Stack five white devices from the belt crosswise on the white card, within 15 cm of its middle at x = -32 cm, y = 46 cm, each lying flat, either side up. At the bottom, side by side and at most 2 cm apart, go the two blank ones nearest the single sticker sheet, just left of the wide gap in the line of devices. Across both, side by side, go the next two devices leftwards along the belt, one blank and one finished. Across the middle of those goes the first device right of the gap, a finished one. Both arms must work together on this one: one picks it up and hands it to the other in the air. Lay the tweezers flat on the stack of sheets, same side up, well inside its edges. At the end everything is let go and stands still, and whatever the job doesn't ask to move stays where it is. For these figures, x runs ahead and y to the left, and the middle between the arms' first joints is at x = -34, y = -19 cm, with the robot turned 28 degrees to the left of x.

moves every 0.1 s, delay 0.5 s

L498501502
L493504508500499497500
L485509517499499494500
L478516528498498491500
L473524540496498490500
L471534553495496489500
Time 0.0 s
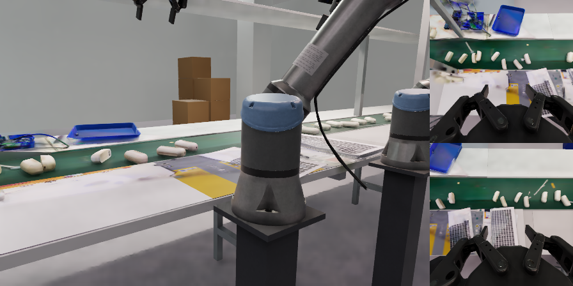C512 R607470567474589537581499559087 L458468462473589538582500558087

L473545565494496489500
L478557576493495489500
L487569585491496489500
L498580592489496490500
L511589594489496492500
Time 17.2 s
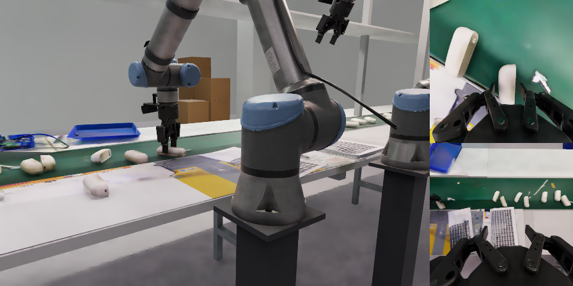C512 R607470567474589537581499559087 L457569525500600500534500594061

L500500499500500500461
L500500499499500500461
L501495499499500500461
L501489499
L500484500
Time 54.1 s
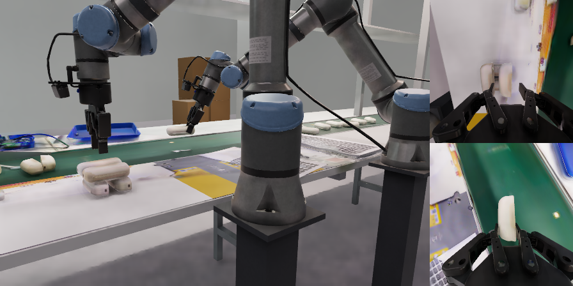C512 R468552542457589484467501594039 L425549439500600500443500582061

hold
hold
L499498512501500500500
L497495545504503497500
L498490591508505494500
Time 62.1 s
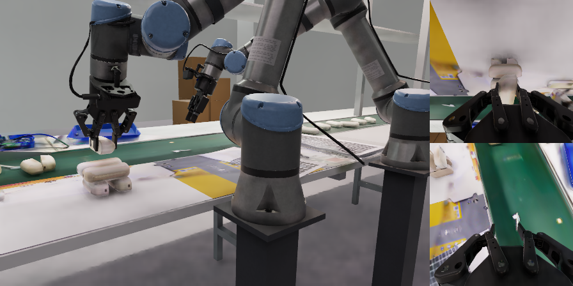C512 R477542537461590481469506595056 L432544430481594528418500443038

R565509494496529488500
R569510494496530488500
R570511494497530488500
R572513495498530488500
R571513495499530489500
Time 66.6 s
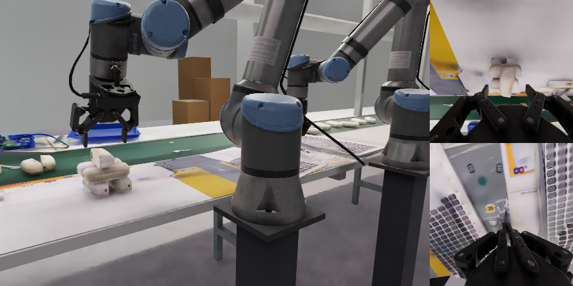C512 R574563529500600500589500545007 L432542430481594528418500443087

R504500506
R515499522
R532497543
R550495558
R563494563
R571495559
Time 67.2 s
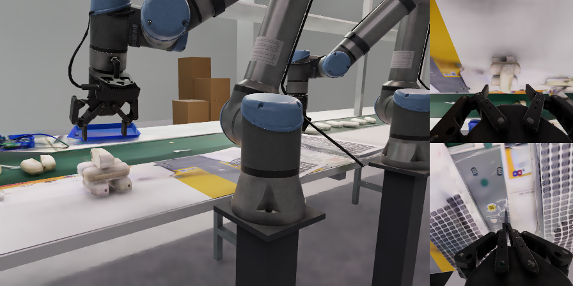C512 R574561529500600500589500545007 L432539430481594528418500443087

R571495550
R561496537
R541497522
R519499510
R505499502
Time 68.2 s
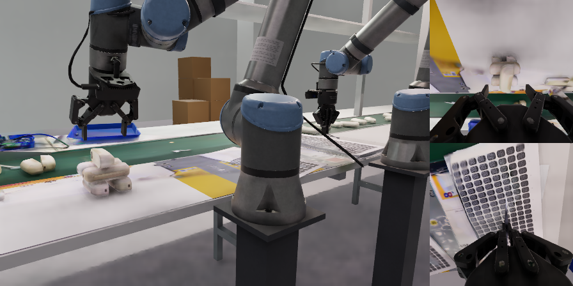C512 R613558563500600500589500545007 L432539430481594528418500443087

R500511500
R500515500
R500515500
R500512500
R500510500
R500505500500500500540
R500502500500500500540
R501500500500500500540
R501500500500500500540
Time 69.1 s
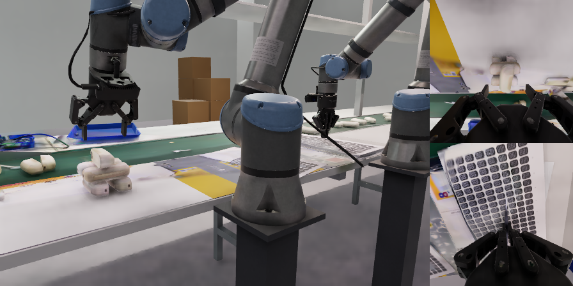C512 R613563563500600500589500545007 L432539430481594528418500443087

R501494500500500500540
R500489499500500500540
R500484500500500500529
R499484500500500500516
R500483501
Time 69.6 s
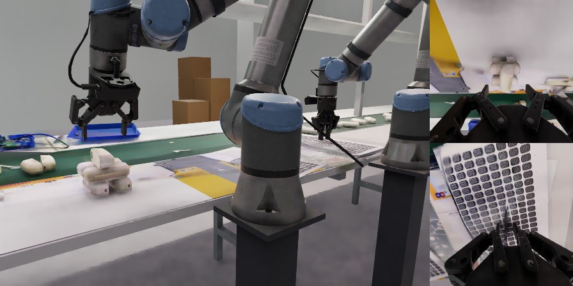C512 R613564563500600500589500545046 L432539430481594528418500443087

R500484501
R500484501
R499484500
R499489500
R499495500
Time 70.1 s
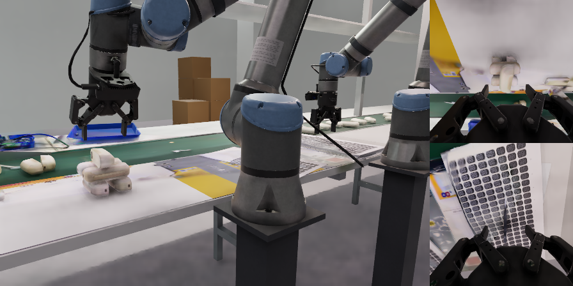C512 R613559563500600500589500545087 L432539430481594528418500443087

hold
hold
hold
hold
hold
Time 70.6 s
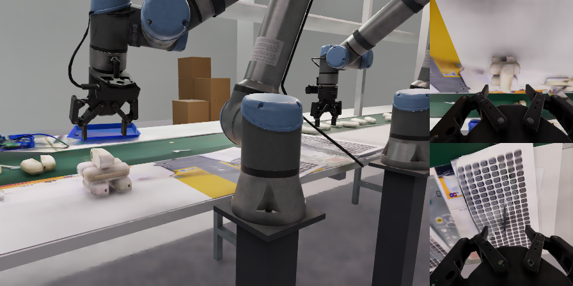C512 R613553563500600500589500545087 L432539430481594528418500443087

hold
hold
hold
hold
hold
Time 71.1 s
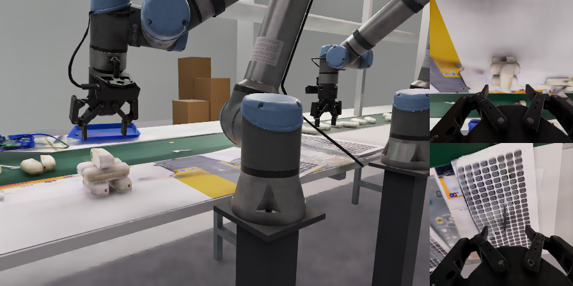C512 R613553563500600500589500545087 L432539430481594528418500443087

hold
hold
hold
hold
hold
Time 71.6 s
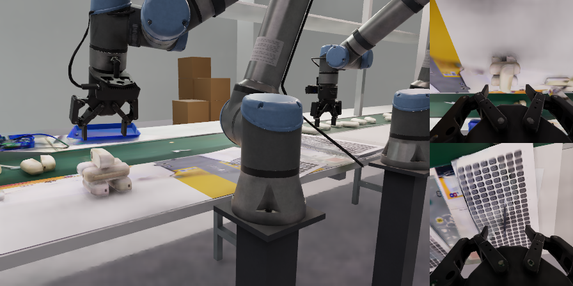C512 R613553563500600500589500545087 L432539430481594528418500443087

done
